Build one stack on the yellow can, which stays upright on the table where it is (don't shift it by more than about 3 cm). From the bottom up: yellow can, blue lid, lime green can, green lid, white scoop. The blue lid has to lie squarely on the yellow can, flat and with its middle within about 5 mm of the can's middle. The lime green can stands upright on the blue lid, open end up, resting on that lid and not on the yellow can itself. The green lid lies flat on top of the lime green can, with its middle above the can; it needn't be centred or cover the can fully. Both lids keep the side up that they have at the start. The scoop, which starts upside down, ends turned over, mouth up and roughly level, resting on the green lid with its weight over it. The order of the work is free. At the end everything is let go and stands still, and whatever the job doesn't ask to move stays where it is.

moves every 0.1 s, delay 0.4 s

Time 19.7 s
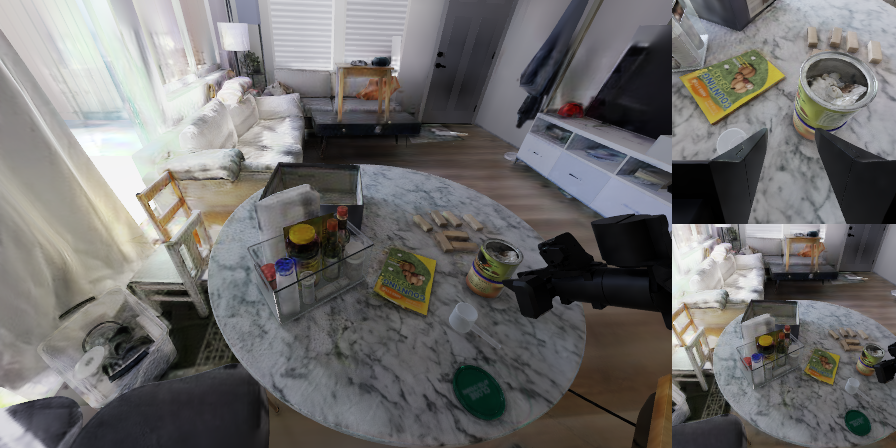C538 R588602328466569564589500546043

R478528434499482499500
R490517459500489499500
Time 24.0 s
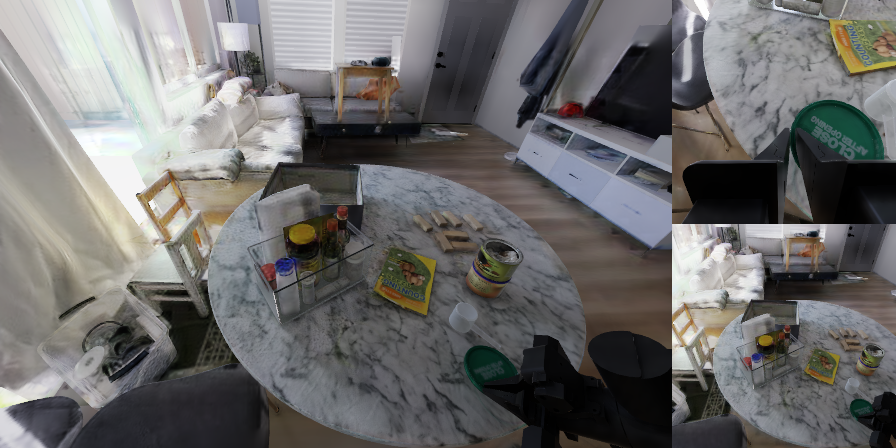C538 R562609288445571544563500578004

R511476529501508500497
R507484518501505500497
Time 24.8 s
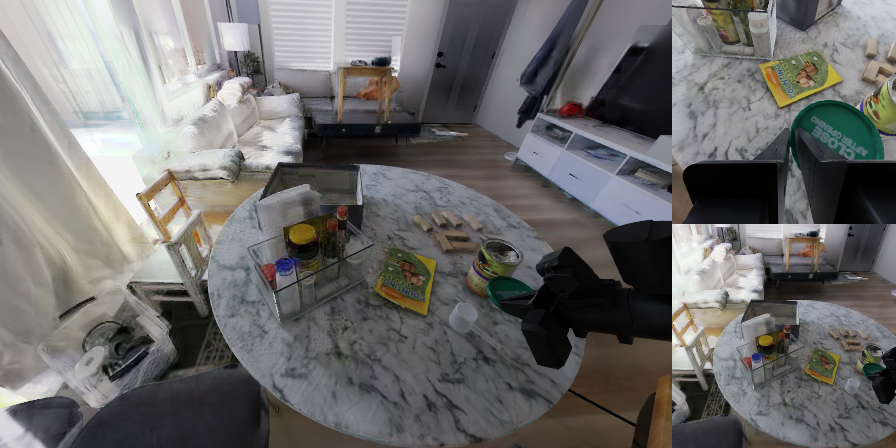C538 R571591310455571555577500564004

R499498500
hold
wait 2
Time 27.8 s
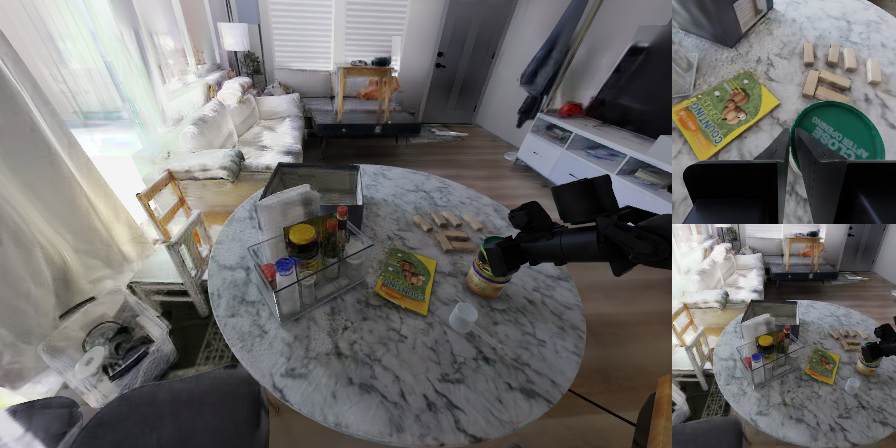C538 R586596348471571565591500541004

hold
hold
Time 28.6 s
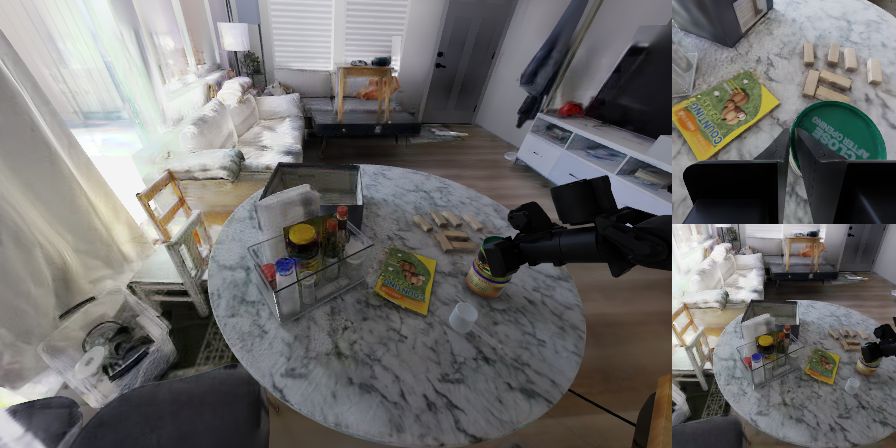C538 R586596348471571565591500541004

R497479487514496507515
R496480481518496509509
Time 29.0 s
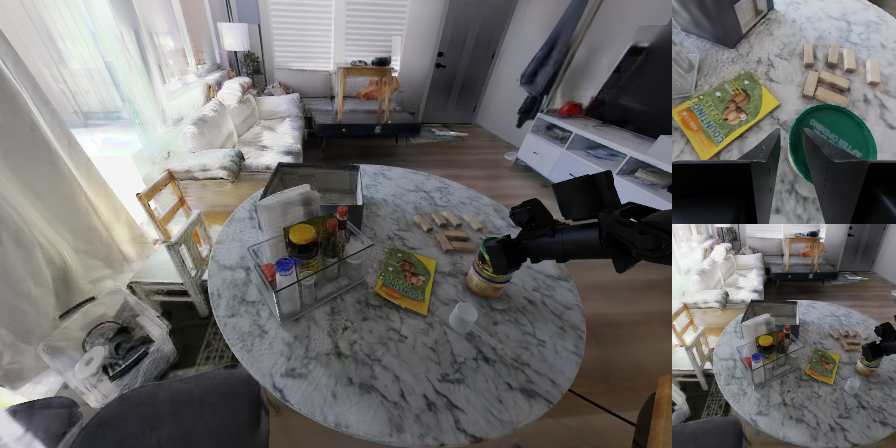C538 R586593347470569566591500541025

R495481477517493509500
R495485482515493508500
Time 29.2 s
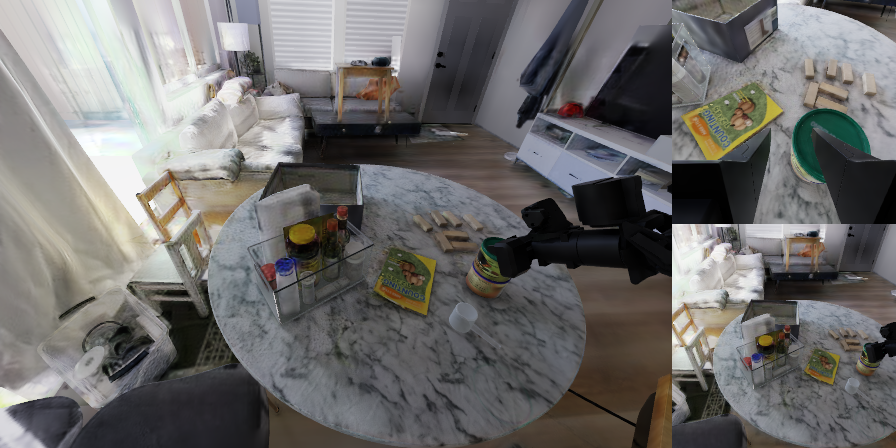C538 R585588343464558573590500544033

R497489488513493507500
R499493494508496504500
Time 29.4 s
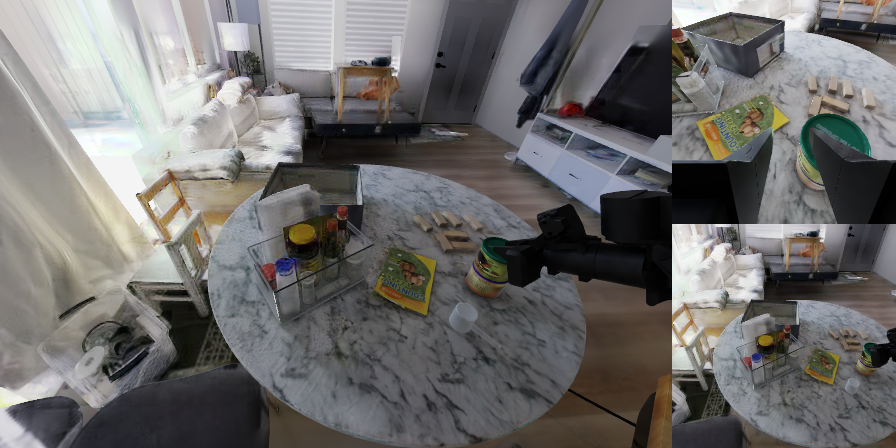C538 R584585339458547578588501547033

R500497498503499501500
hold
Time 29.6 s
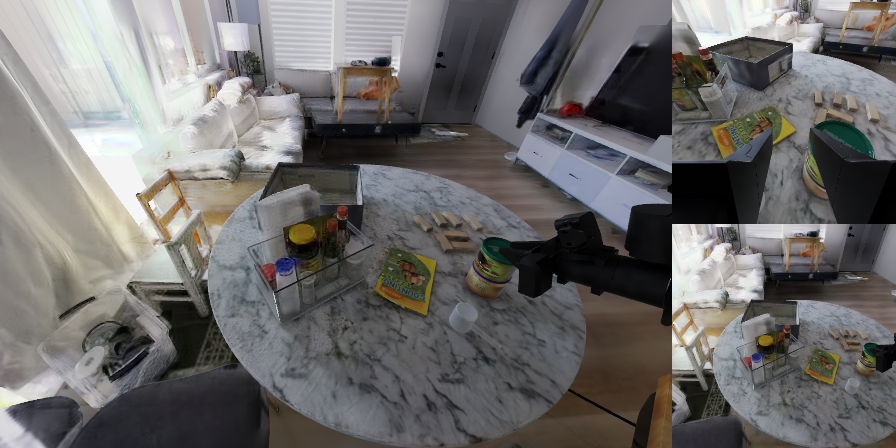C538 R583581335451535580586501552033

hold
hold
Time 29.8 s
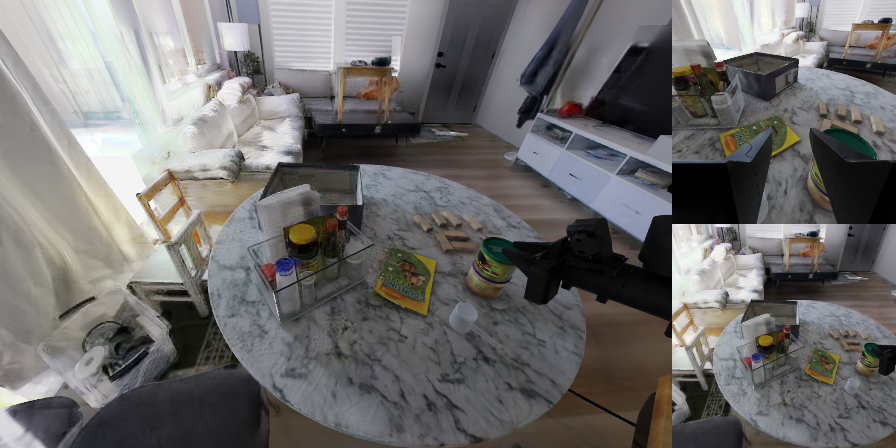C538 R582580334447528580583501555033

hold
R499502499
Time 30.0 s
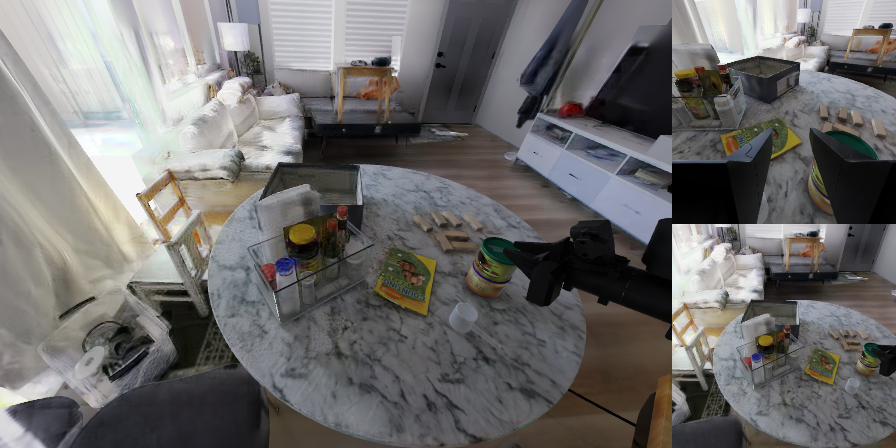C538 R582580334448528580584500555033

R497512498500499500500
R493525495500497500500
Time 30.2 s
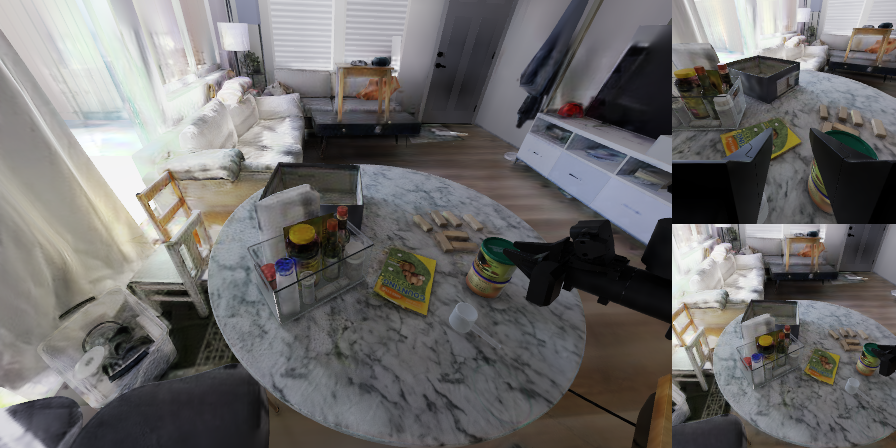C538 R582580334448528580584500555033

R491536491500497500500
R491543486500496500500
R493545482500496500500
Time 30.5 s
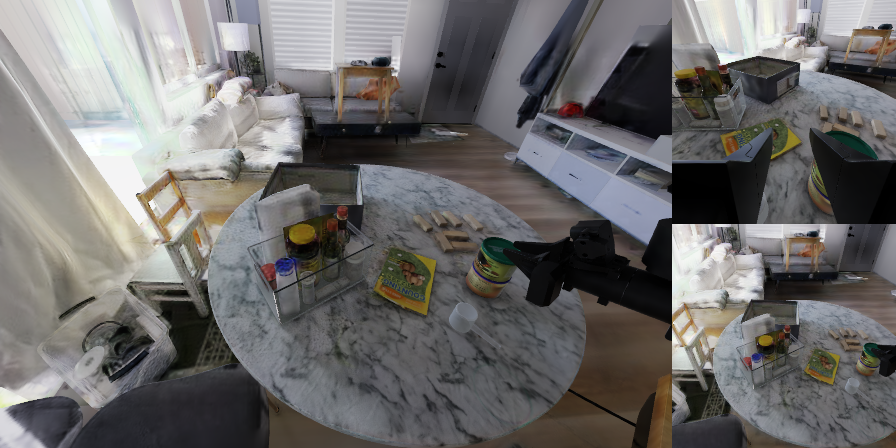C538 R582581333447528580584500555033

R494545479499496500500
R497542476499496500500
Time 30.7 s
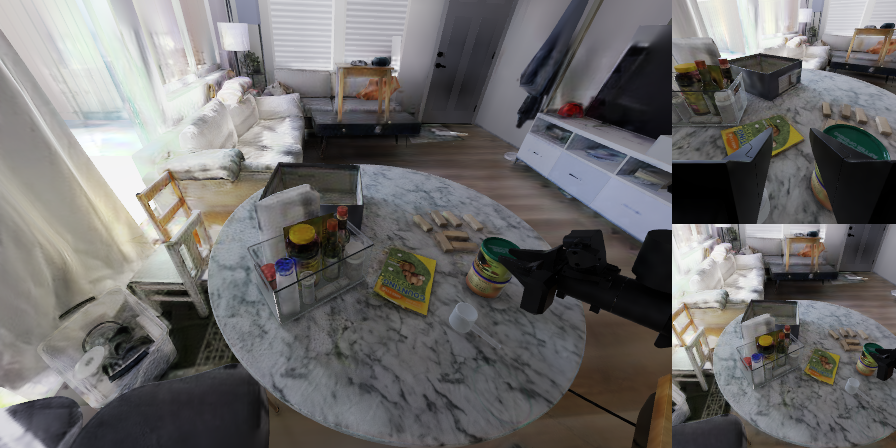C538 R580588332446528579582500557033

R499537474500496500500
R500530476500497500500
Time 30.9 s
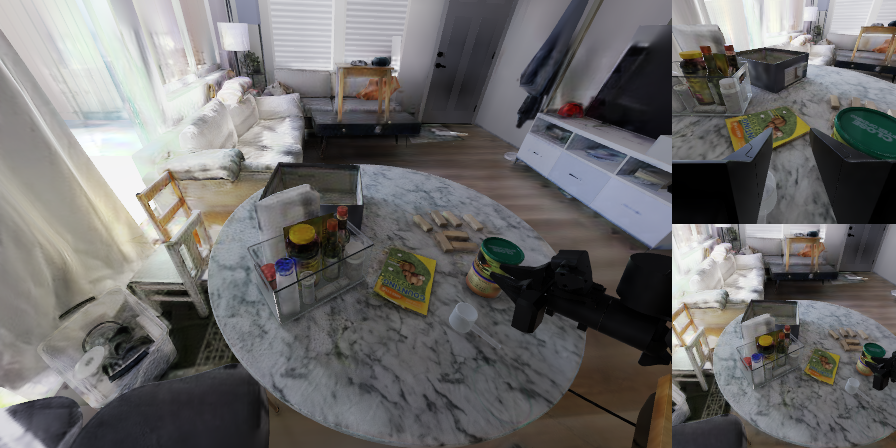C538 R579597328444528578581500559033

R501522481
R501513488500499500500
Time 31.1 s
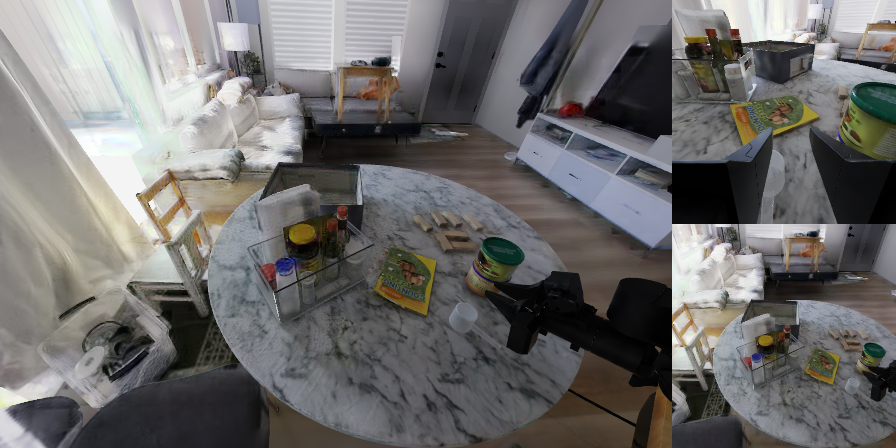C538 R578605323441528576579500561033

R501506495
hold
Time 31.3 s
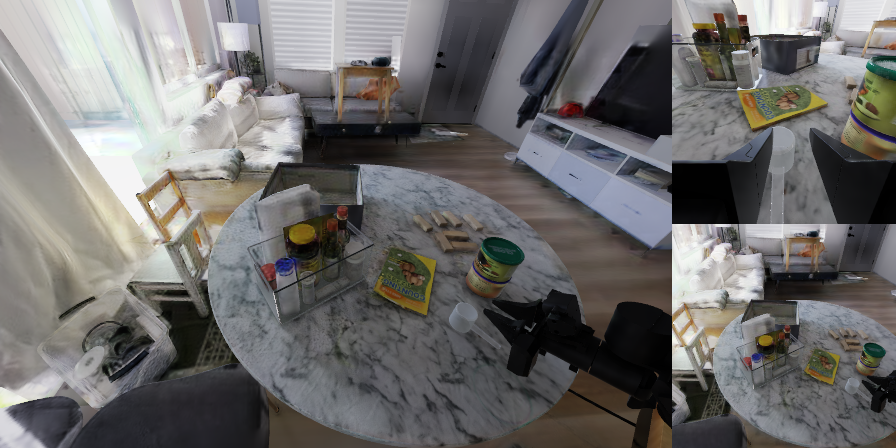C538 R578611318439528575578500563033

hold
hold
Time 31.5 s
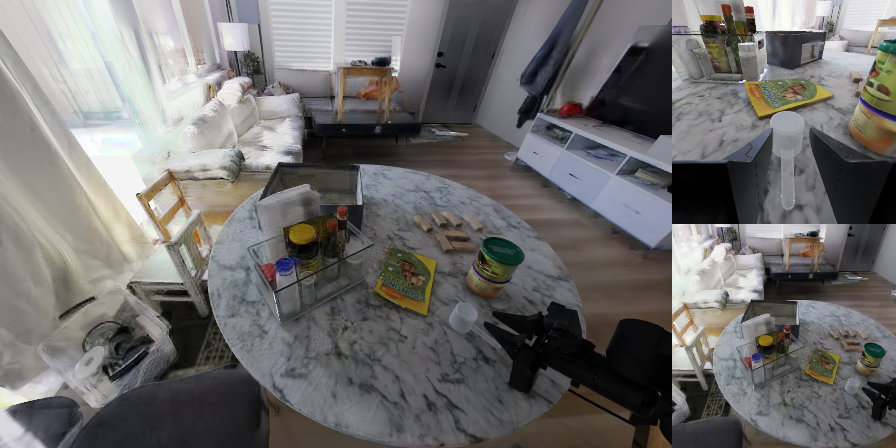C538 R578614316439528574577500564033

hold
R500506499
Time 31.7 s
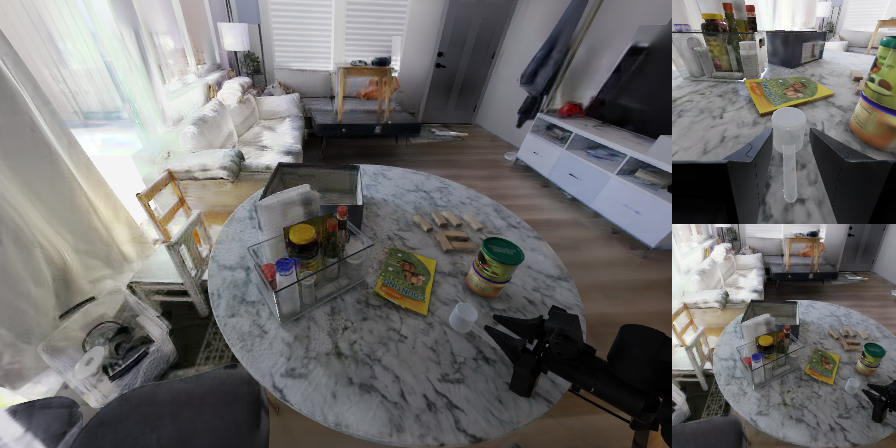C538 R578614315439527574577500564033

R500512500
R500515500
R500515500
R500515499500501500500
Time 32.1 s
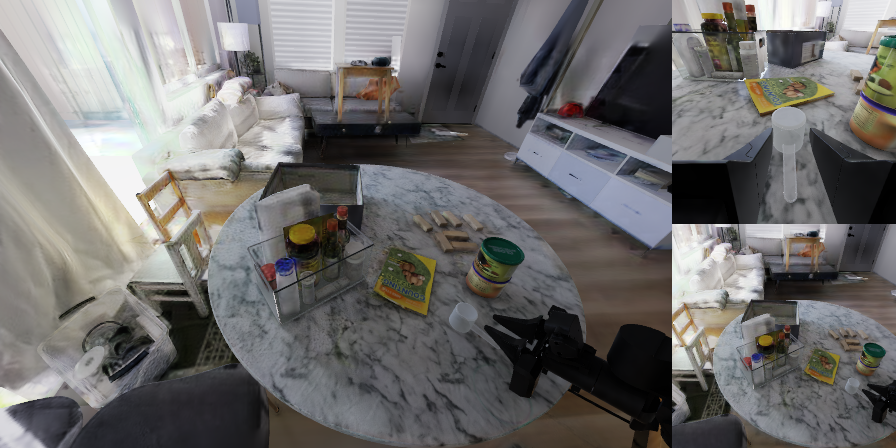C538 R578615315439528574577500564033

R500515499
R500515499
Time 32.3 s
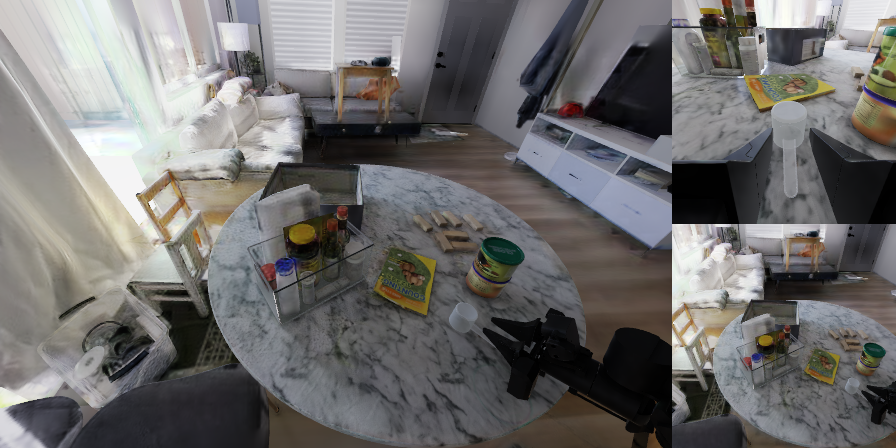C538 R578618315439528574577500564033

R500510500
R500505501500501500491
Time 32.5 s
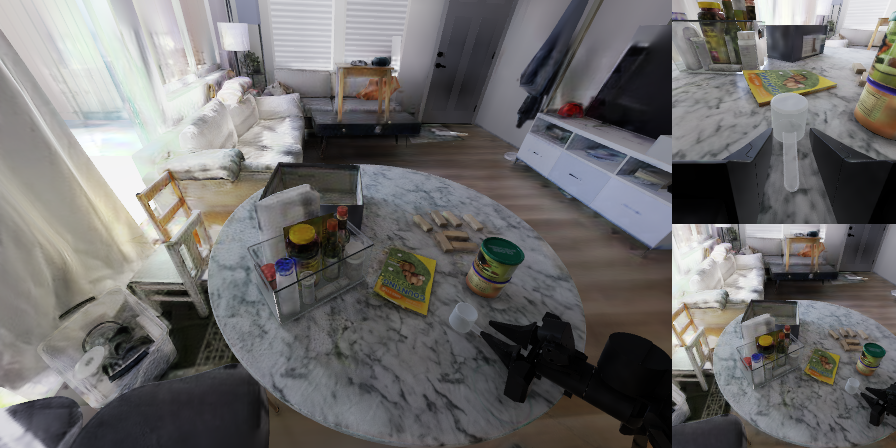C538 R578621315439528574577500564033

R500504501500501500491
R500502500500500500480
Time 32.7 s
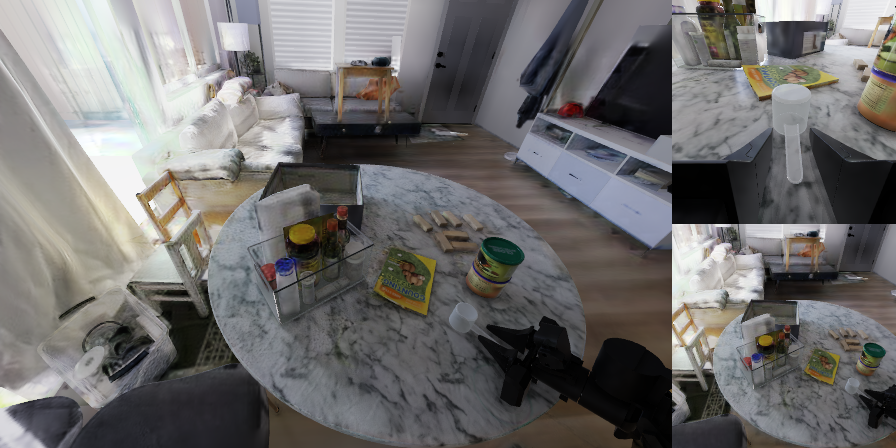C538 R578624315439528574577500563033

R500500500500500500488
R500499501500500500492
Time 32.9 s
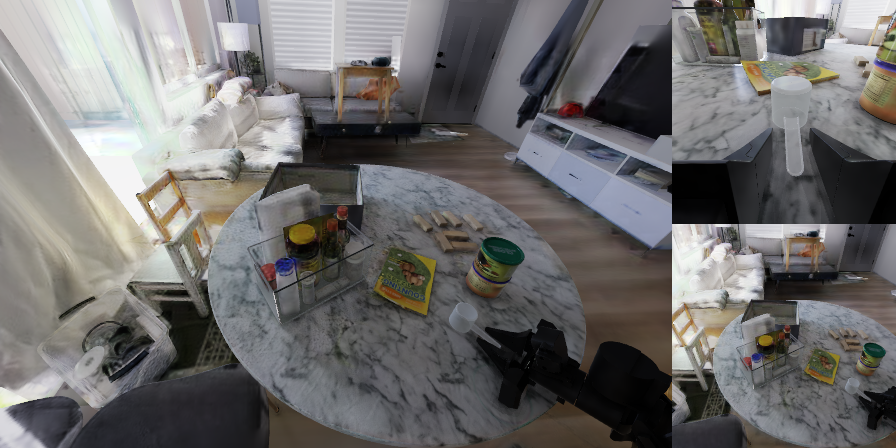C538 R578626315440528575578500563028

hold
hold
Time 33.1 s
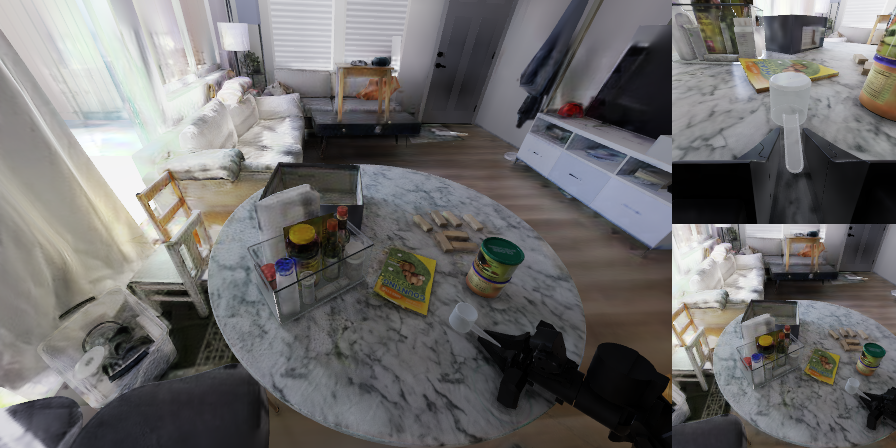C538 R578627315440528575578500563016

hold
R500493500
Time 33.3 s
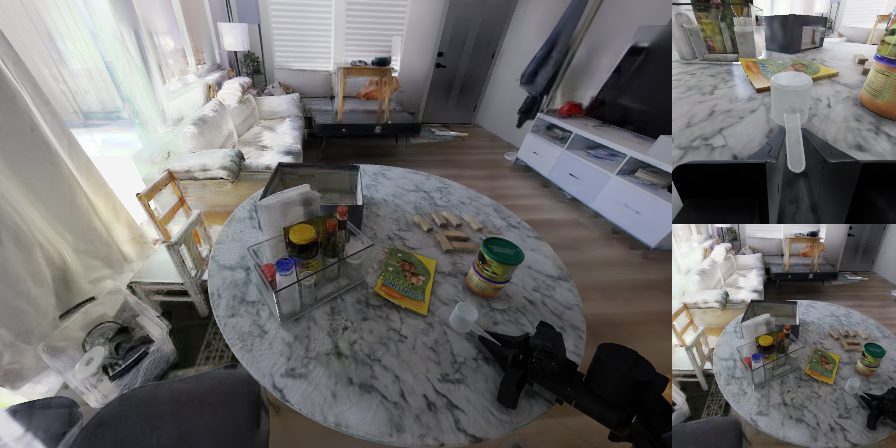C538 R578627315440528575578500563010

R500487500
R502469502508501499500
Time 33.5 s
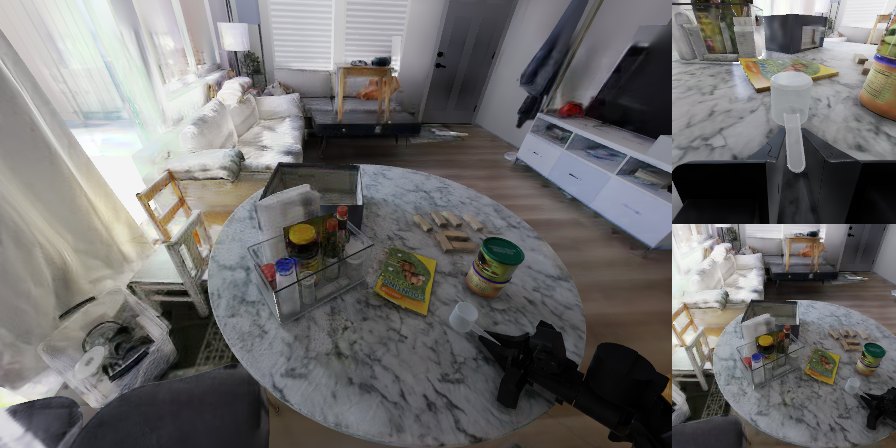C538 R578627315440528575578500563010

R504452504516502498500
R508443509520503497500
R512442514520503497500
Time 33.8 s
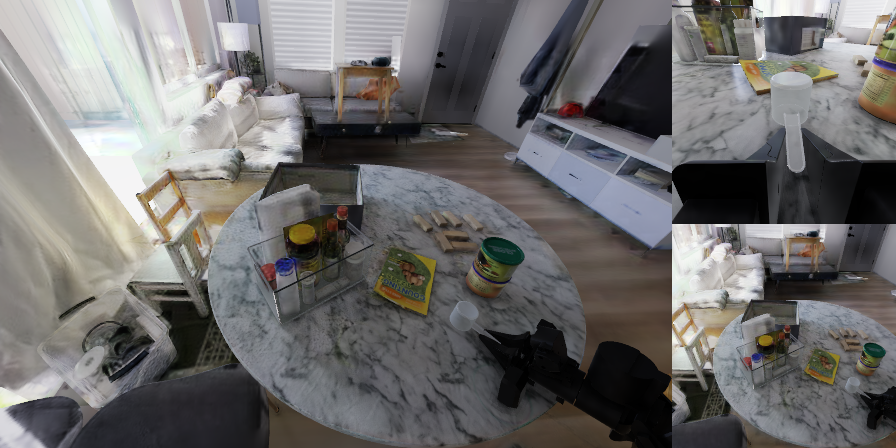C538 R578624315440528575578500563010

R515442518520505497500
R516442519520507497500
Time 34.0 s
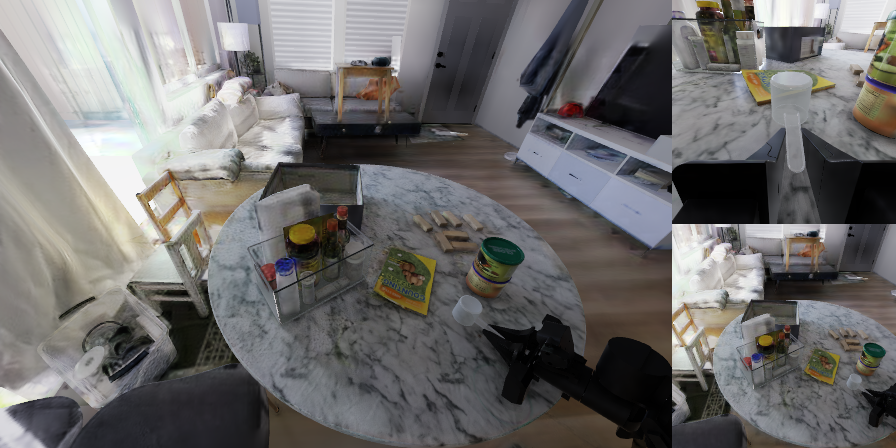C538 R579615316441521578579493561010

R513454516516508497500
R510466513513508498500
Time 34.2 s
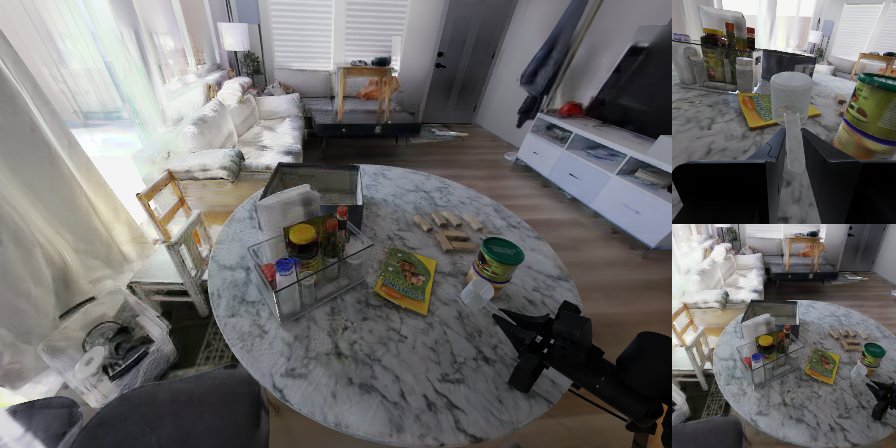C538 R581603319443511581580483558010

R506484507514506488500
R502495502515504477500
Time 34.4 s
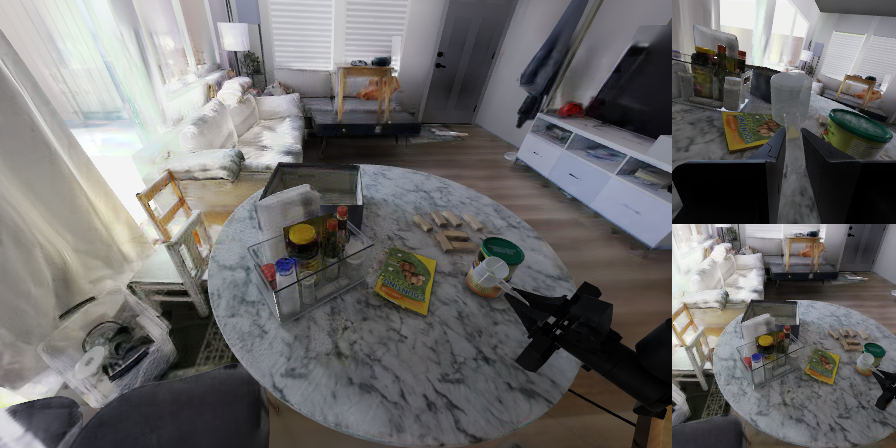C538 R584592323446501584581474552010

R500501500521505462500
R500501500526506453500
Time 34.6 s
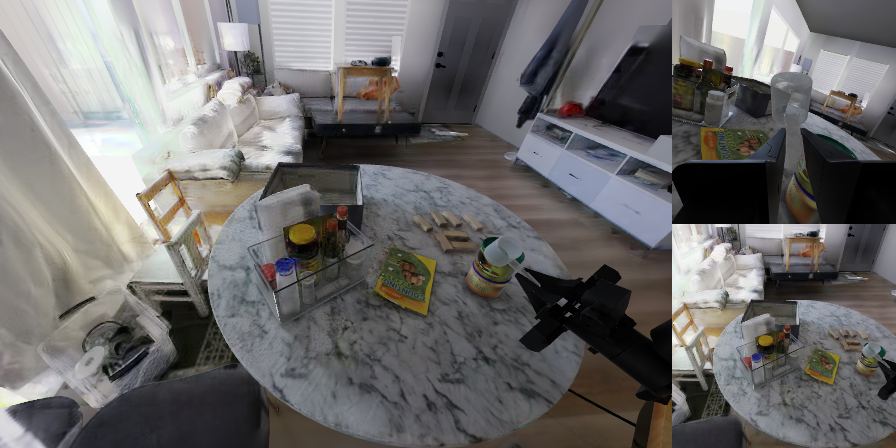C538 R586585326451494587583467545010

R500500500528507449500
R500500499528507449500
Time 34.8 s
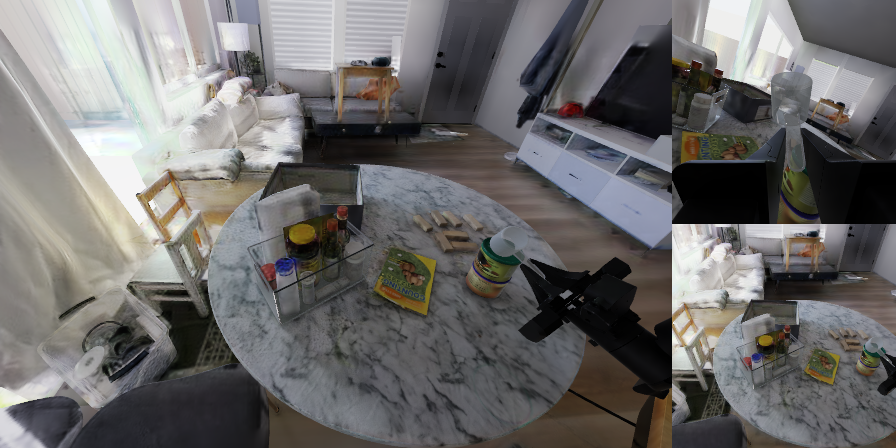C538 R587583326452491588579451538010

R500500500528507449500
R500500500528507449500
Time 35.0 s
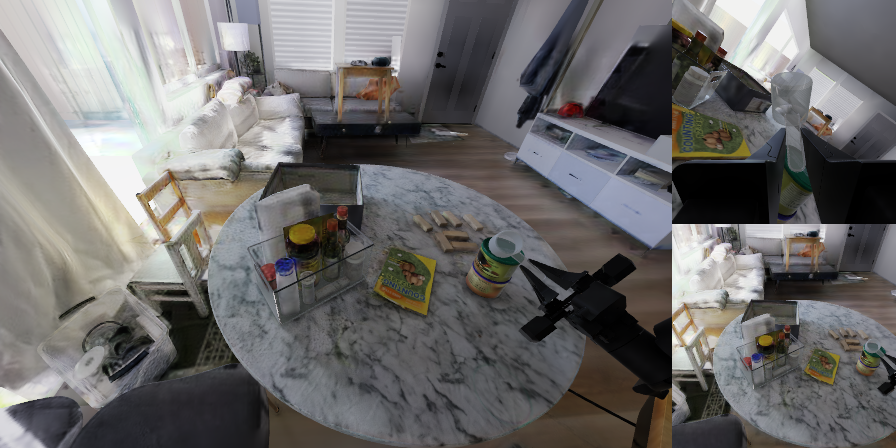C538 R587583326452491587559423524010

R500501500528507449500
R501501500528507449500
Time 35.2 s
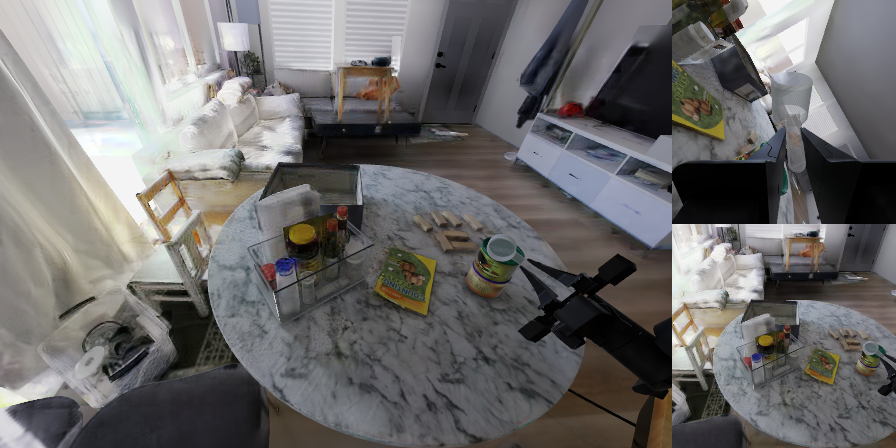C538 R586583326452491587529404506010

R501501500528507448500
R500501500528506449500
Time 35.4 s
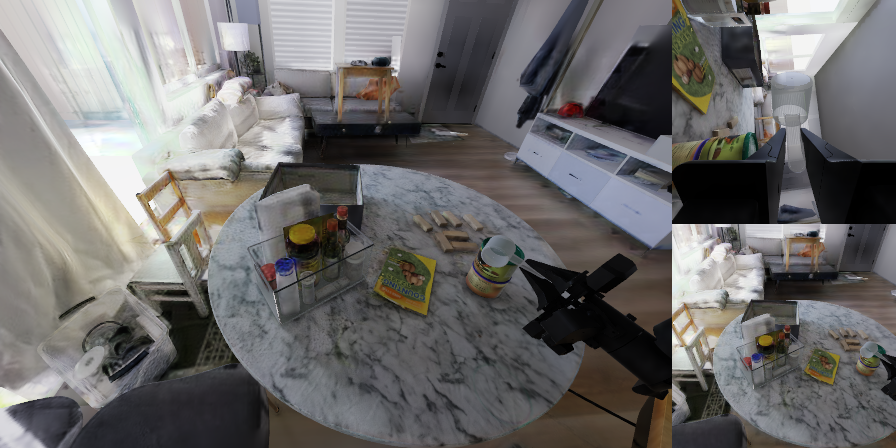C538 R586583326452491588492401486010

R500501500526506452500
R500500500525506455500
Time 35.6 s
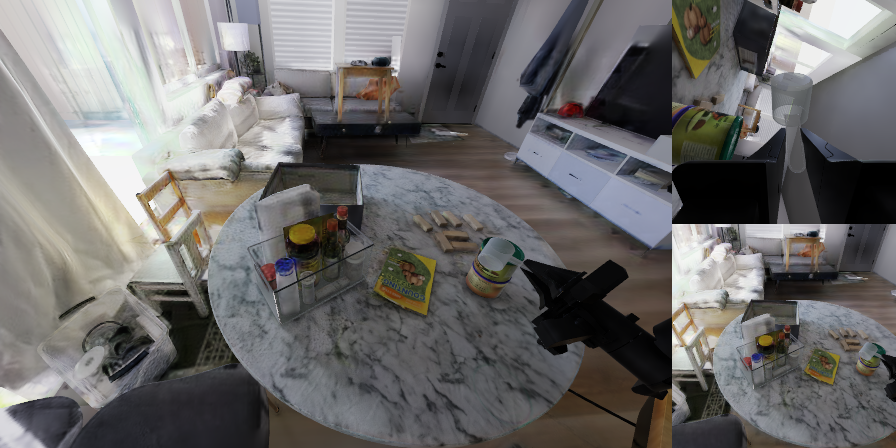C538 R586583326452491588459414469010

R500500500514504474500
R500501500504501491500
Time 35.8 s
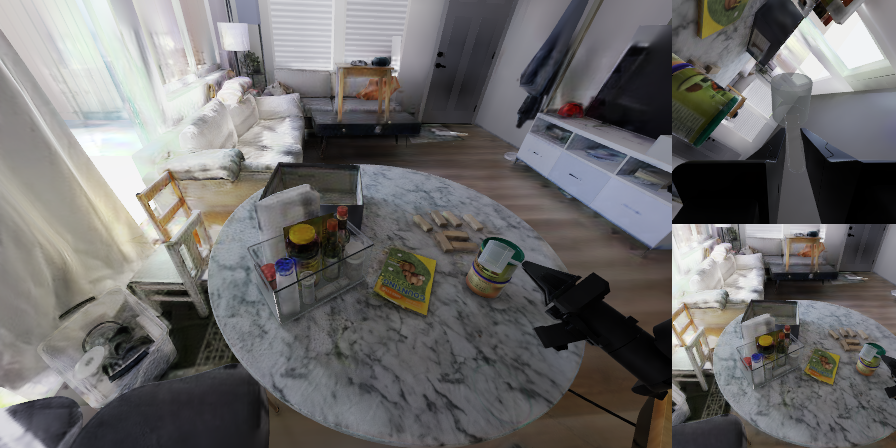C538 R586583326453492588431442457010

hold
hold
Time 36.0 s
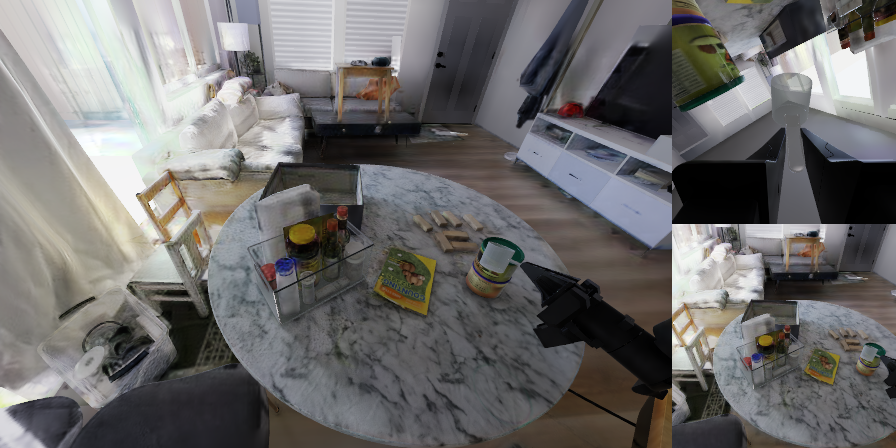C538 R586583326453491588416475452010

hold
hold
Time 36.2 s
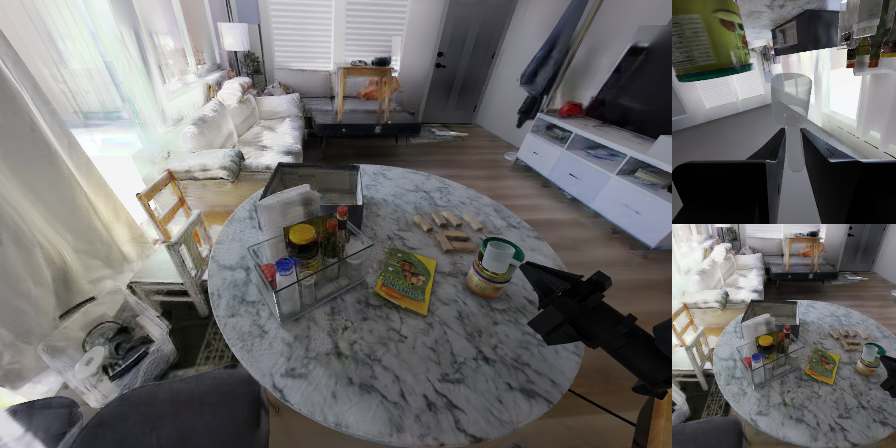C538 R586583326453492588414484452010

R507500511503503499500
R523500533508510496500
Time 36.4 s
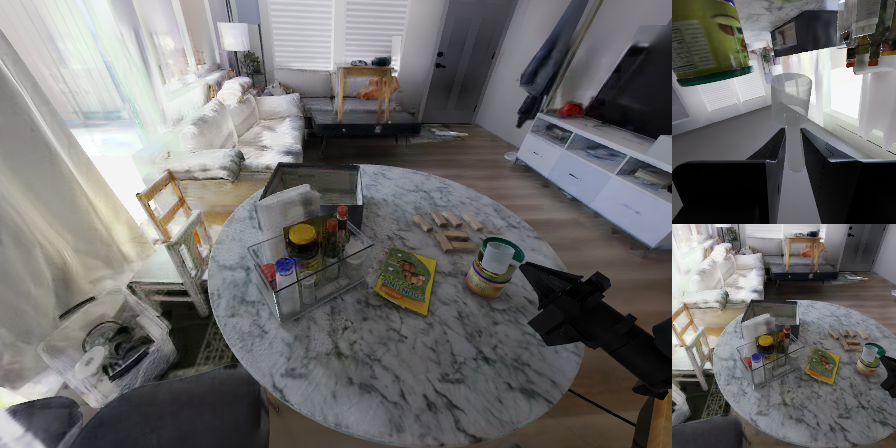C538 R586583326453492588414483452010

R537502549512515492500
R535504541510513493500
R518503519505506496500
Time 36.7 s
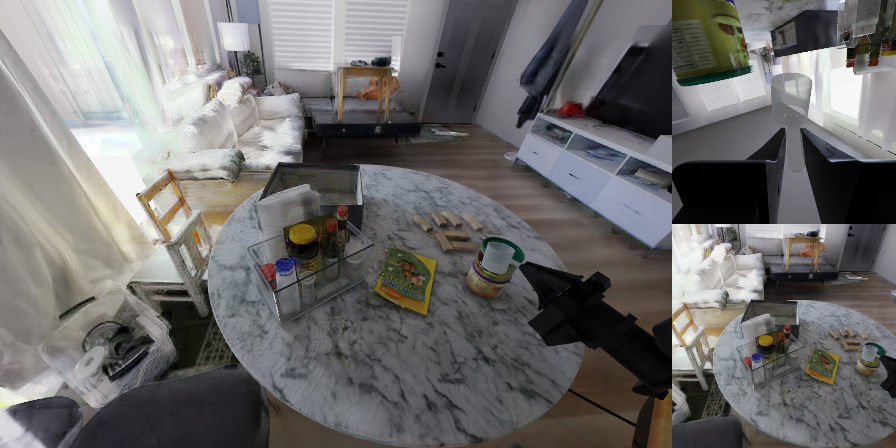C538 R587583327453492588414484452010

R503501504
hold
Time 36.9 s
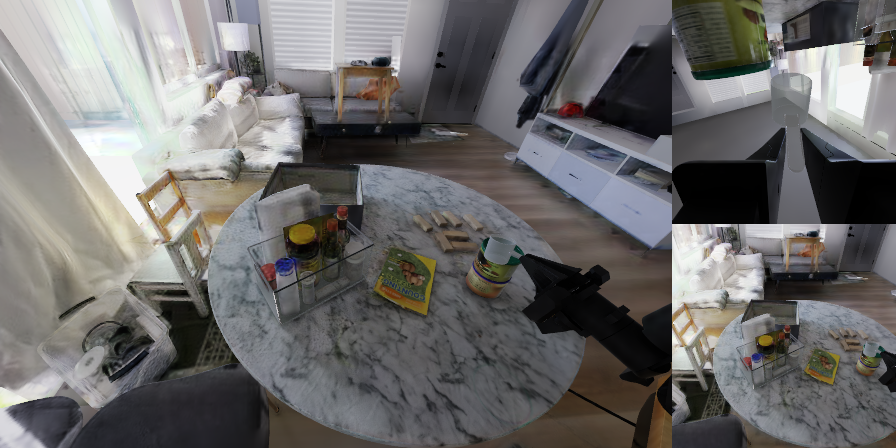C538 R594584337462486591408492460010

hold
hold
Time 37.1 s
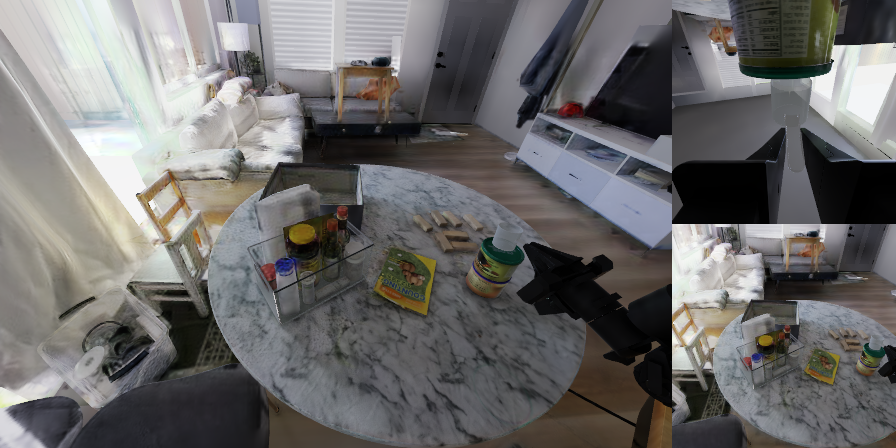C538 R599584342467483593406497466010

hold
R500503500
